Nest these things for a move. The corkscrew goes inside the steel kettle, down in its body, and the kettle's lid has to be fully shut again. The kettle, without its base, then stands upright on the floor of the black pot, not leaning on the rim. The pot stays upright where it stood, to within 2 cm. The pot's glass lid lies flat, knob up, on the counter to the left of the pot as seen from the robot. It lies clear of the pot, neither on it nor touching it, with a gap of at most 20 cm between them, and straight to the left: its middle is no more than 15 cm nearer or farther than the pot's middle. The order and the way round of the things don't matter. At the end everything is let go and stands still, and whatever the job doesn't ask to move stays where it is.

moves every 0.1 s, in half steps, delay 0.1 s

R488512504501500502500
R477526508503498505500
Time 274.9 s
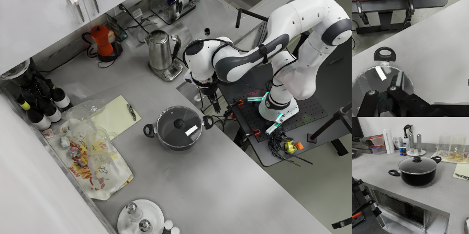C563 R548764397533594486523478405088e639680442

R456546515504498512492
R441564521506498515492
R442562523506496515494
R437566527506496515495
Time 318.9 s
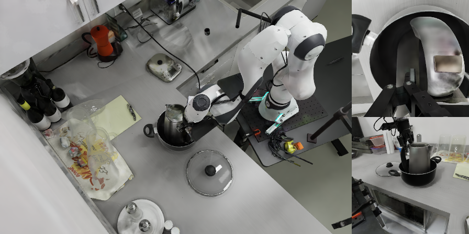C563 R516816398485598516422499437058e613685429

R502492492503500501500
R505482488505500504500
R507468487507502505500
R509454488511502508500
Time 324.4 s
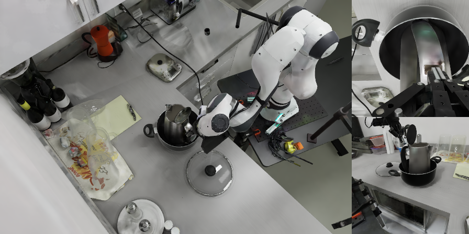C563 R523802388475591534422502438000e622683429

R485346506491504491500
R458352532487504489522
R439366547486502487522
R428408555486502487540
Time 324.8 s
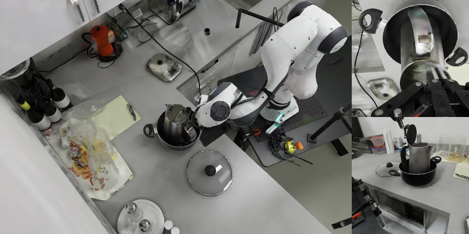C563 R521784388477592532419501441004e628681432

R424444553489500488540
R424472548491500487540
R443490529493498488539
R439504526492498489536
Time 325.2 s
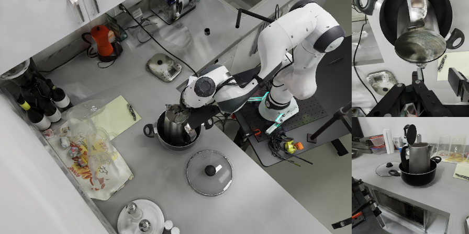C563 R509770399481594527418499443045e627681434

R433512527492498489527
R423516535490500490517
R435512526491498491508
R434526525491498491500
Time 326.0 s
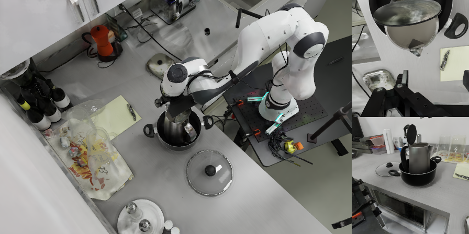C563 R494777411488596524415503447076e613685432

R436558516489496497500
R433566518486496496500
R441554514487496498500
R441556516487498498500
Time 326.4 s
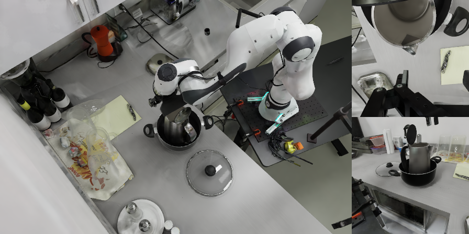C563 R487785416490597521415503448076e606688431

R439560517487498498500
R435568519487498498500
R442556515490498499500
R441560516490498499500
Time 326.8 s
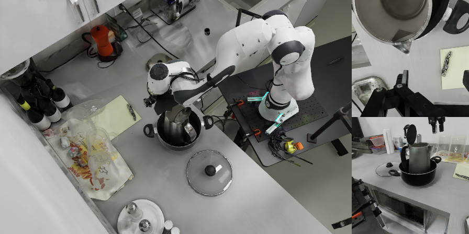C563 R481794420493598518414503449076e598692430

R436564516488498499500
R434570520486498499500
R442558518488498499500
R438560520488498499500
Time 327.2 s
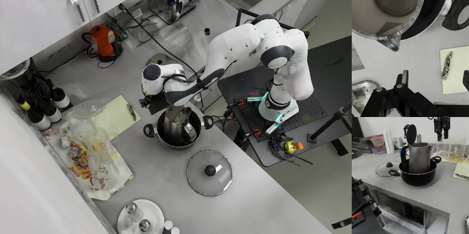C563 R475804424495599516413503450076e591697430

R435564519488498499500
R432570521487498500500
R439558517488498499500
R438562520488498499500
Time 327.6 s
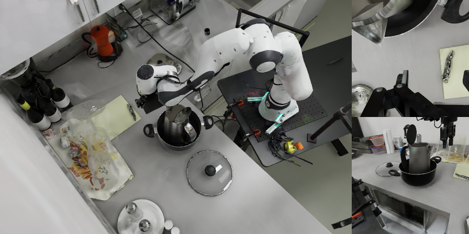C563 R470813428496599513412503452076e583703430

R435564519487498500500
R430572522487498500500
R438558516488498502500
R436564516488498502500
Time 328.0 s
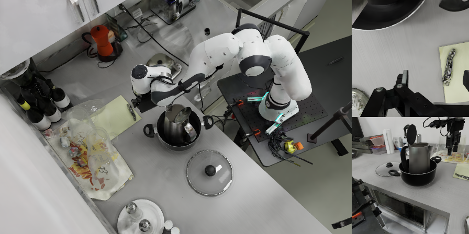C563 R464822432498599511412504453076e576711431

R433566516487498500500
R429572520485500501500
R438560516487500500500
R441560516487500500500
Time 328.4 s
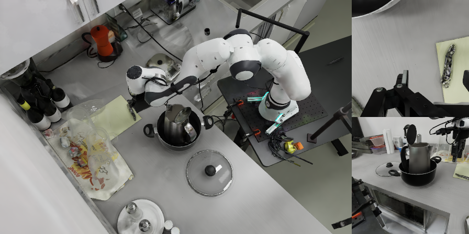C563 R457831436499600508411503454076e569720433

R446554513488498499500
R449548512487498498500
R455542509487498498500
R460536506487498498500
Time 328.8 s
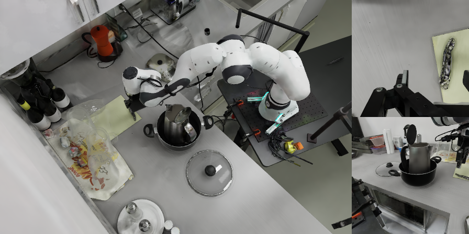C563 R452839440499600507411502455076e565729435

R468526504488498499500
R471520502488498499500
R475516500488498499500
R477514499490498499500
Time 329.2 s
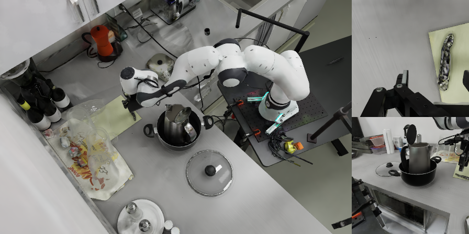C563 R449844442499600505410502456076e562736436

R479514500490498499500
R479516500490496499500
R480516502488496499500
R482512501488498499500
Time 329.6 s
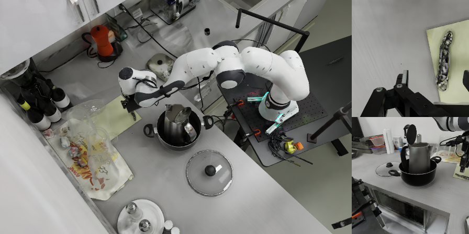C563 R447846442500600505410502456076e560741437

R486508499488498499500
R489504497491498500500
R492500493491496500500
R493498492491496500500
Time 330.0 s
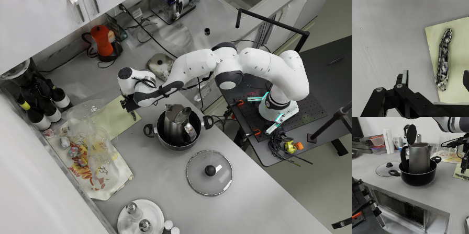C563 R446848443500600504410502456076e560744438

R494498494491496500500
R494500497493498499500
R496500500
hold
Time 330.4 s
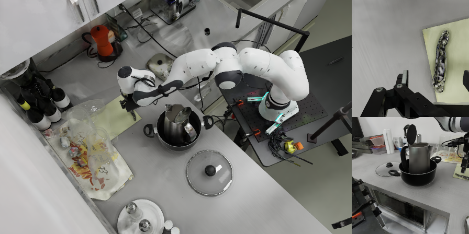C563 R445847442500600501411500455076e560744438

hold
hold
hold
hold
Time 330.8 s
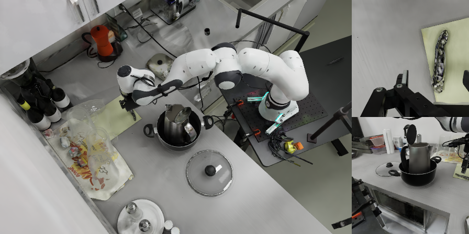C563 R444847442500600500411500455076e559745439

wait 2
R504508486500500500491
R503516471500502500491
R504528452500502500480
R502534444502504499487
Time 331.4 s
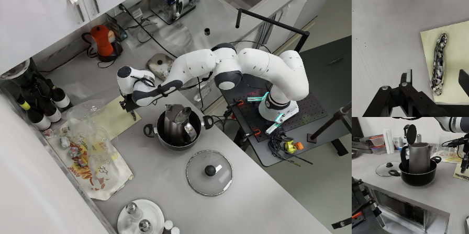C563 R445848440500600499411500454066e559746438

R499532453503504501490
R495530462504506503492
R494528472502506504493
R491526480502508504495
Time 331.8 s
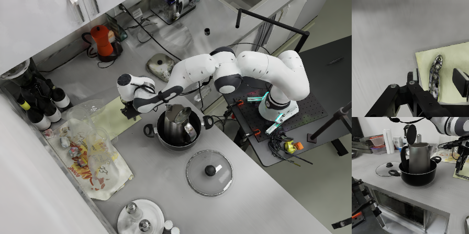C563 R446852433502600499412501453052e559748436

R489520488503508505500
R489520492503506505500
R488520495503506505500
R487520498501506506500
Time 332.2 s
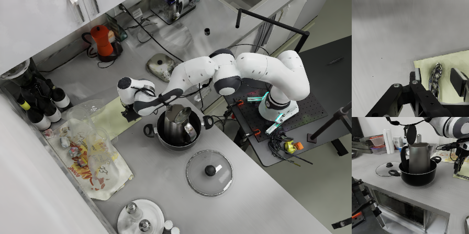C563 R447856431503600499411502454046e559750435

R486522499501506506500
R486524499501506506500
R484520500502506508500
R485514501502506508500
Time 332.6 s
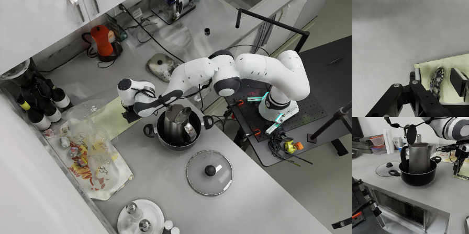C563 R447858430503600499411502454046e558752434

R485508501502506508500
R487504500503506505500
R487502500503506505500
R488502499503506505500
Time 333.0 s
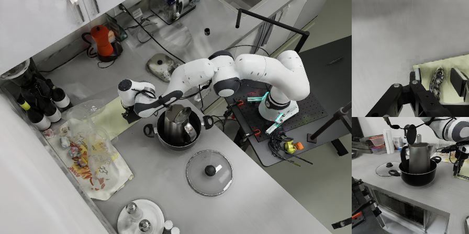C563 R446859430502600499411502454046e558753434

R491504500503504505500
R494504501
R497504504
hold
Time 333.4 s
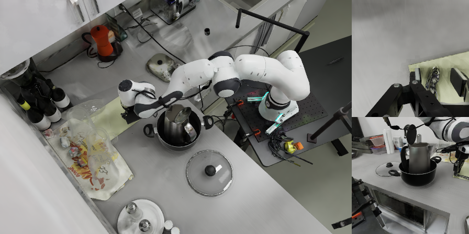C563 R445860430500600499410500456046e558754434

hold
hold
hold
hold
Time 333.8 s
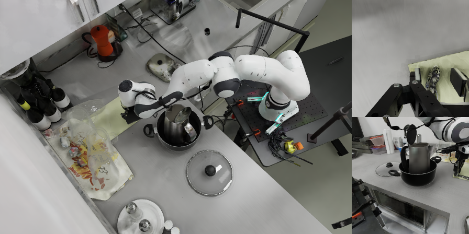C563 R445860430500600500410500456046e558754434

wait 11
R502496499
R502500499500500500493
R502502499499500498493
R502502499499500498460
R502502499499500498461
R502502499499500498464
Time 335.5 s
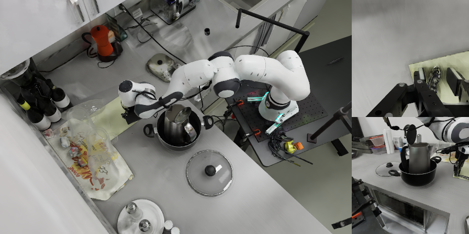C563 R445860430500600500410500456031e558754434

R502502499499500498475
R502502499499500498484
R502502499499500498485
R502502499499500498485
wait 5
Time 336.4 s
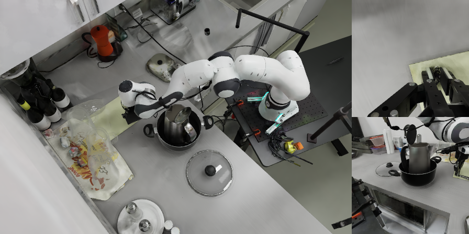C563 R445860430500600500410500456016e558754434

hold
hold
hold
R496502500
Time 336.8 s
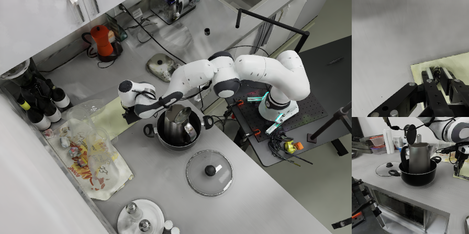C563 R446860430501600500410501456016e558754434

R496502500
R496502500
hold
hold
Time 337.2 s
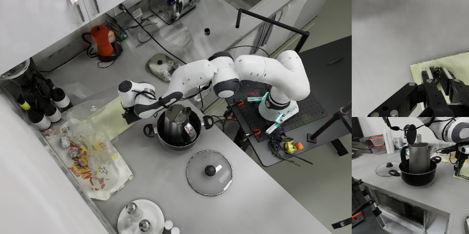C563 R445860430501600500410501456016e558754434

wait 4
R504480498
R505458497497500499490
R519416492489498497490
R534376486482496492490
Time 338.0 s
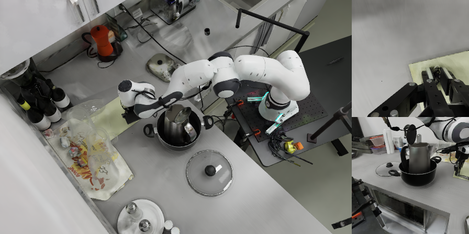C563 R445860430501600500410501456016e558755434

R558342480471494484490
R556368486476494486490
R567366482473492483490
R579368478470490482490
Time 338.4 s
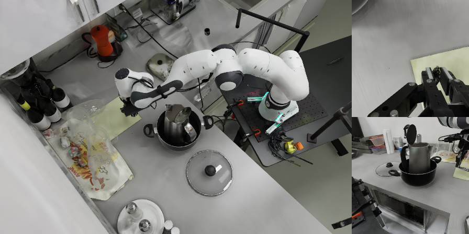C563 R447843428505599489411499455016e560744438

R588358470463490479490
R593346470461490478490
R594336472461490478490
R574380481473492483490
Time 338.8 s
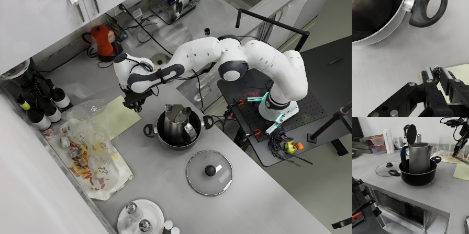C563 R456824425516595472412500452016e563733442

R573382479473492483490
R574382473470492482490
R580366468465490478490
R580348470463490479490
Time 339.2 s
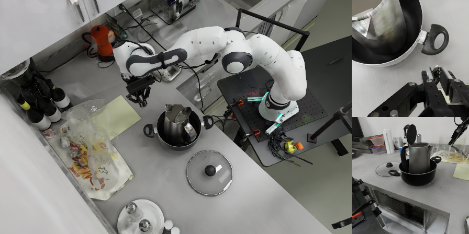C563 R465806422526587458414501448016e566727446

R579340473463490477490
R579340473463492477490
R589356467462492475490
R600370462461492474490
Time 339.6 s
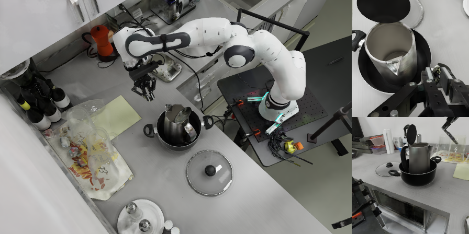C563 R477784418538573444417500444016e568723450

R605410459465494473490
R609442457471494475490
R613468457473496476490
R595482465481496481490
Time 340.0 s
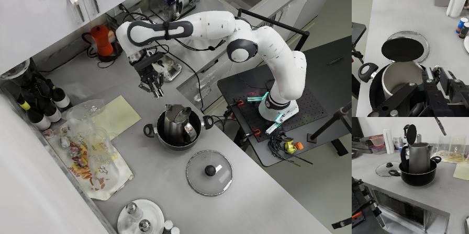C563 R489771413549556433420499440016e571719454

R596498466483498482490
R601508468482498483490
R609516466481498481490
R592540473485498485490
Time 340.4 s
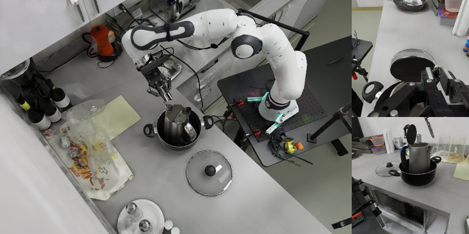C563 R499772409556544430422499438016e574715454

R569558481490500490490
R545572487495504496490
R528582489
R514586497503506501490
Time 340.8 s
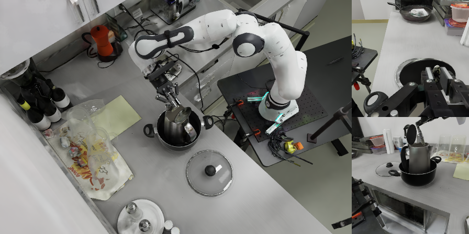C563 R508781406560536429423500436016e575713455

R508588502
R499584512505504502490
R495582516506502503490
R493568517516500509490
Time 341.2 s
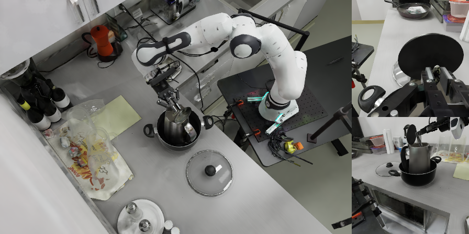C563 R508793407558535427422499437016e574716455

R492554515525500516490
R494534510537500526490
R498518505542498532490
R509506504549498535490
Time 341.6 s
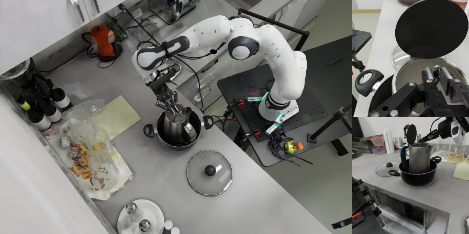C563 R505802409555544429421499438016e573717455

R519498506552498538490
R519498510553502539490
R522498515553504539490
R524498519553504539490
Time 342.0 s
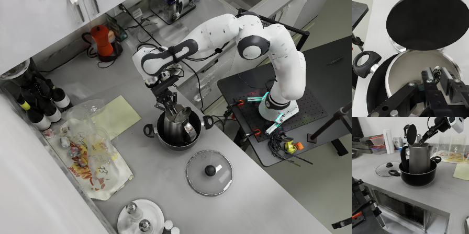C563 R503803407549563440423499436016e578708449

R523500522553506539490
R523500522551506540490
R521500523551506539490
R525508521544506535490
